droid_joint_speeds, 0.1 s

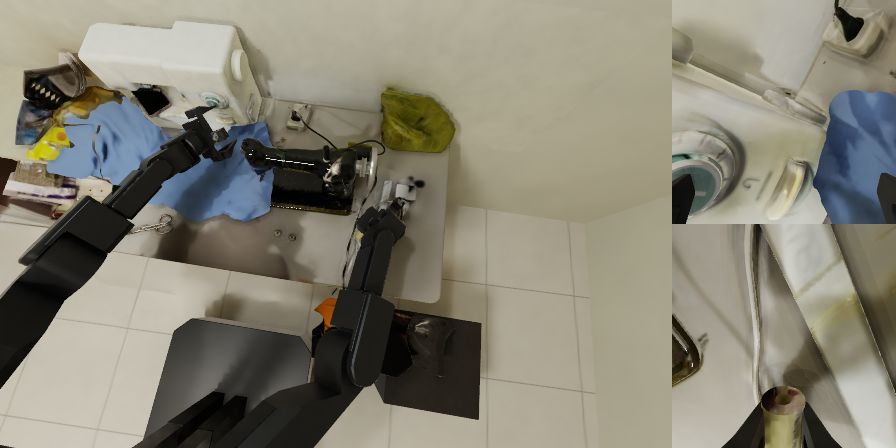R joints -53 36 39 -38 -75 -21 74, 568 -431 20, 17 26 -95, -53 -79 -31, 19. L joints 68 3 -53 20 -4 -13 -9, 771 12 145, 85 -32 -42, -52 -45 -72, 100. Camera 328 -378 891, 27 4 -96, 15 -99 0

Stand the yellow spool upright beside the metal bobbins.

[0.38, 0.41, -0.20, -1.05, -0.12, -0.31, -0.36, 0.87, 0.00, 0.00, 0.00, 0.00, 0.00, 0.00, 0.00, 0.00]
